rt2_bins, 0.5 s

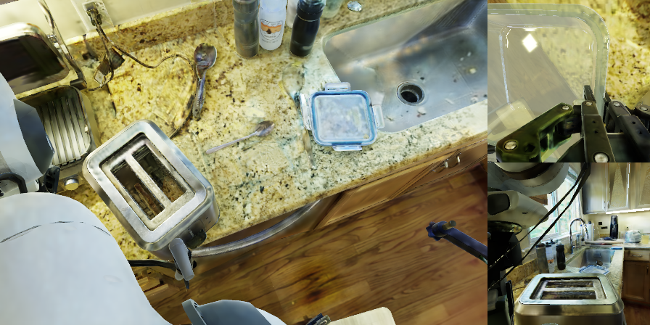R 481 334 207, -25 18 -95, 79 -52 -31, 9. Camera 216 6 883, 37 -10 -92, -26 -97 0

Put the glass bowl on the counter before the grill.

0 138 146 75 128 129 127 255
